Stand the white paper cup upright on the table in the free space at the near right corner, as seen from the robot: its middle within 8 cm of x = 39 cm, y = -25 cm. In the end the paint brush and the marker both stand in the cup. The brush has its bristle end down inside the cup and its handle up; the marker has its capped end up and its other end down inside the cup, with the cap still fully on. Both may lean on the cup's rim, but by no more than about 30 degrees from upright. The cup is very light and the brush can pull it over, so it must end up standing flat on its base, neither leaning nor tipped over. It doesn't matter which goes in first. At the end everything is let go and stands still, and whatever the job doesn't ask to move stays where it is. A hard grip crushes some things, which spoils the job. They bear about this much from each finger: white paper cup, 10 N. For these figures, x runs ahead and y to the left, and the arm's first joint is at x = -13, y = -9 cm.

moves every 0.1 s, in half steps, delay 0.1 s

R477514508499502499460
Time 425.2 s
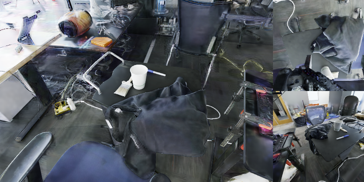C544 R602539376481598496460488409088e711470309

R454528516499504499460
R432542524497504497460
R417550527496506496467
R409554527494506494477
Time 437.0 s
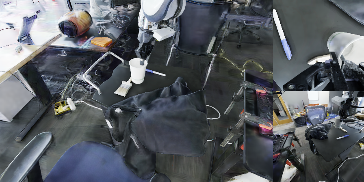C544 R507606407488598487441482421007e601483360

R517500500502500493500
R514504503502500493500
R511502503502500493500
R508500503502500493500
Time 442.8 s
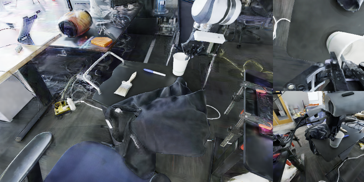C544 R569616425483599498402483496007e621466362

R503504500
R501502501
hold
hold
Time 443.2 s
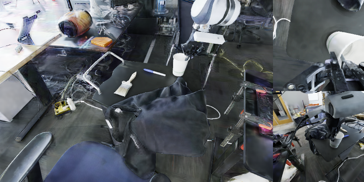C544 R569616425483599498402483496007e620466362

R506502500
R507502499
R506502497
R506500494
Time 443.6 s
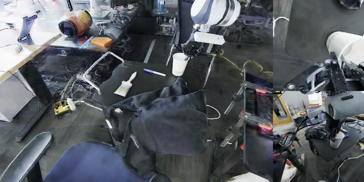C544 R569617426482598499402482495007e620467363

R503500494
R501498496
R500496497
R501496499
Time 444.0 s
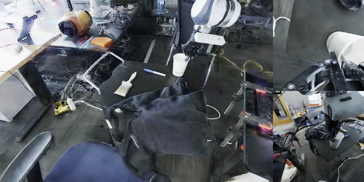C544 R569617425482598499402482495007e620467363

R501496499
R501496499
R501496499
R501496499
R500496500
R499496499
R500496500
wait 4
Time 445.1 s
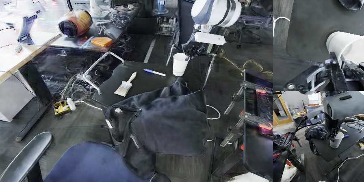C544 R569616425482598499402482495007e621466362

hold
R500500500500500500535
R500500500500500500535
R500500500500500500532
R500500500500500500523
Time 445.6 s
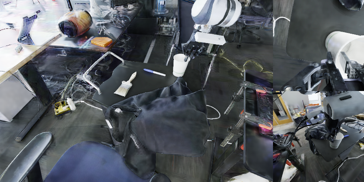C544 R569616425482598499402482495024e621466362

R500500500500500500513
hold
hold
hold
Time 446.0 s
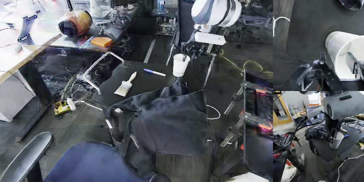C544 R569616425482598499402482495042e621466362

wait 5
R506474500
R510448499
R493418496494502500500
R473396487487506498500
R442418481482510498500
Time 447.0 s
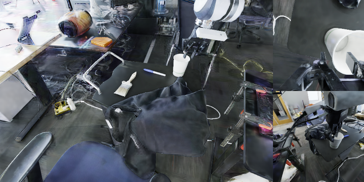C544 R569610426481598499402481495042e624464360

R420448480479512498500
R407482484477514497500
R432504496485510493500
R426516501483512491500
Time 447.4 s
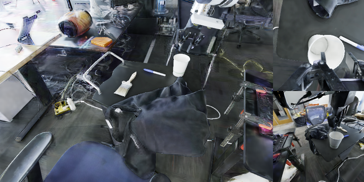C544 R559599422478597490402478501042e627461357

R418522501480512491500
R404522501479514493500
R421522504485510493500
R414522503483512494500
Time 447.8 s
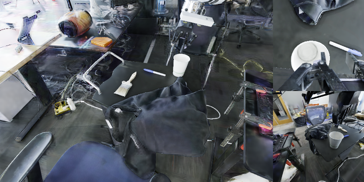C544 R549599421479596483402480507042e622464359

R408522500480514494500
R395520498476516495500
R415520501482512495500
R414524503482512495500
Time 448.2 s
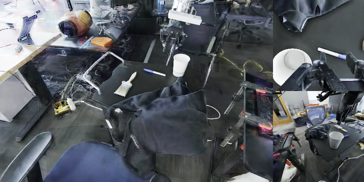C544 R538599419479595476403482513042e616469361

R409526501479514495500
R397524499476516495500
R418524504482512495500
R415534504479512495500
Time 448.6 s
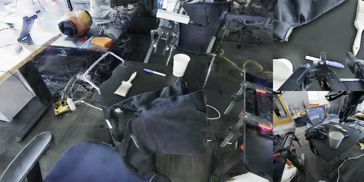C544 R527599418478593469403484519042e611475364

R412542501476514495500
R401548501473516495500
R421544504479514495500
R422556506479514495500
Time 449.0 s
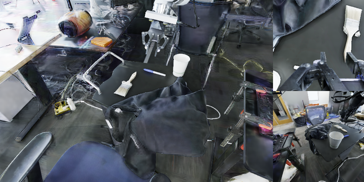C544 R514602416477589461404487526042e605484368

R422566503479514495500
R415574501476514495500
R433564503482512495500
R435570504482512495500
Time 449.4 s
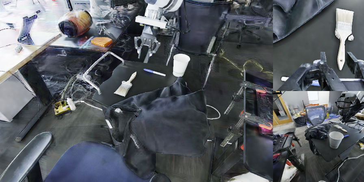C544 R506607415476586456405489531042e600493372

R439570503480512497500
R441568502480512497500
R448566503483512497500
R456558506486510497500
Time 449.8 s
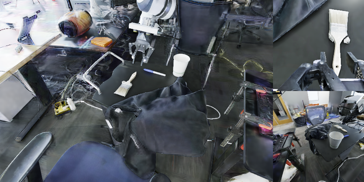C544 R499615414474583451407492535042e597506376

R462550504486510497500
R467542504486508497500
R470536504489508497500
R474534502489508497500
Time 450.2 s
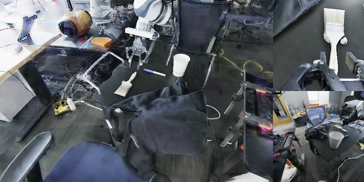C544 R495620414474581448407493537042e595514378

R477534502489508497500
R479534501489508497500
R480534502489508497500
R484530501492508497500
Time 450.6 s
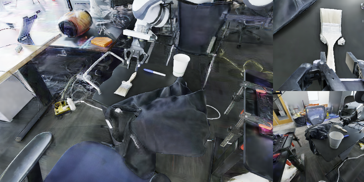C544 R492622414473580447408494538042e595519379

R489526503492506497500
R493520501492506497500
R496516501492506497500
R497516503493506496500
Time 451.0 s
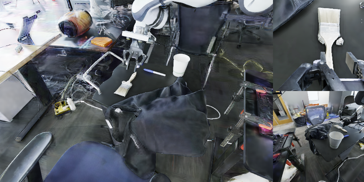C544 R491623414473580446408494538042e595524379

R499516501493506496500
R497516503494504497500
R494510503
R494502503
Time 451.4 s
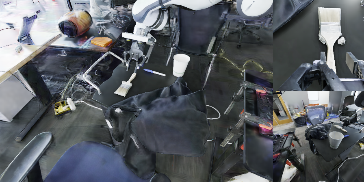C544 R491626414473578444409497540042e595527380

R494496503
R499492501
R500494500
R504498499
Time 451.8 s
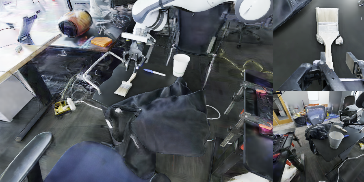C544 R490625415472578444409497541042e595529381

R506502500
R507502499
R504502499e497486497
R504500499
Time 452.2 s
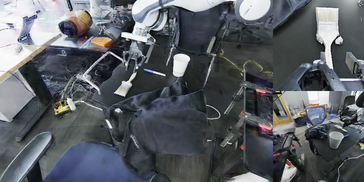C544 R490625415472578444409497541042e595529381

R503500497e497486497
hold
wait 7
R501496501
hold
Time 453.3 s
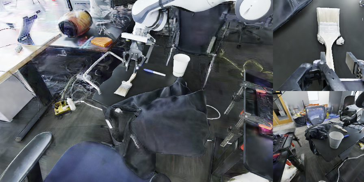C544 R490625414473578444409497541042e595529381

hold
hold
hold
hold
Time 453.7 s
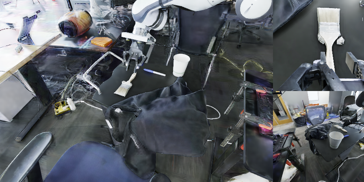C544 R491625414473579444409497540042e595528380

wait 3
R499508501
R499514499501502501500
R499516499
R499520496
R499518496
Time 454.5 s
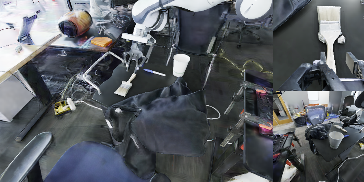C544 R491627414473579445409498541042e595528380

R499516496
R497518497
R497520497
R496520499
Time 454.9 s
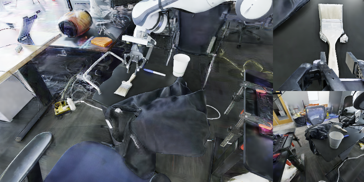C544 R492629414474579445409498541042e595528380

R496524499
R494526500
R494528500
R493528498
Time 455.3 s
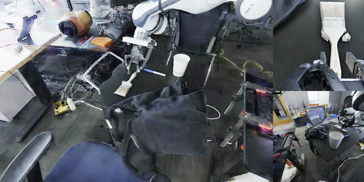C544 R493631413474579445409499541042e595529380

R492530500
R490526498
R489522500500502506500
R487516501500502506500
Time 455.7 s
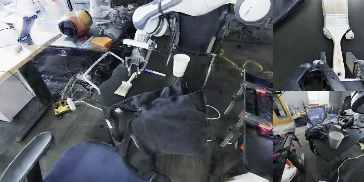C544 R493633413474580445409499541042e595530380

R486512500498502507500
R487508498498500507500
R489508500497500506500
R489508500
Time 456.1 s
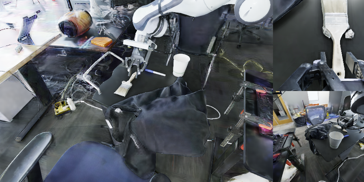C544 R493634413474580446409498542042e595530380

R489508500
R490506501
R491502503
R493500504
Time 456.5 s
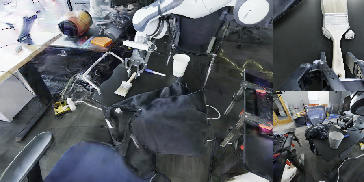C544 R492635413473579445409498542042e595531380

R496496504
R499496501
R503496500
R504498499
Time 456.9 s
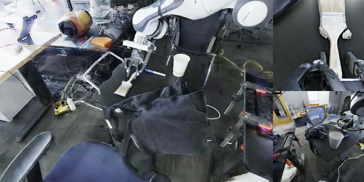C544 R491635414471579445409496542042e595533380

R504498496
R504498496
R504498496
R503498497
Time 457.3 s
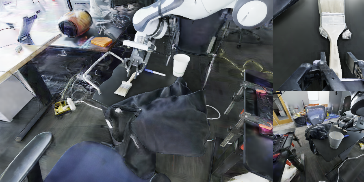C544 R491635414471578445409496542042e595533380

hold
hold
hold
R501500501501500499460
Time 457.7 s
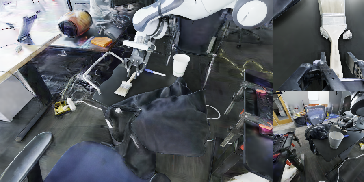C544 R491635413472578445409497542042e595533380

R501500501501500499460
R501500501501500499462
R501500501501500499471
R501500501501500499481
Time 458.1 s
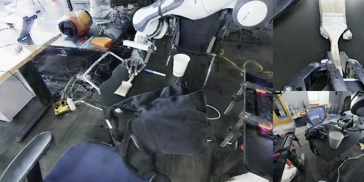C544 R491635413472578445409497542019e595533380

R501500501501500499483
R501500501501500499483
R501500501501500499483
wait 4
R506470503504500499490
R510442504509500497490
R521398510524498493490
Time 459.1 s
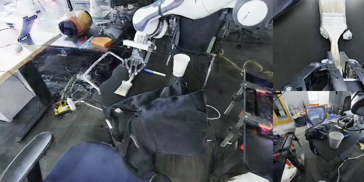C544 R491633414472579446409496541018e595529379

R534366512537494489490
R552346511547492485490
R569338506550492483490
R592344506551492481490
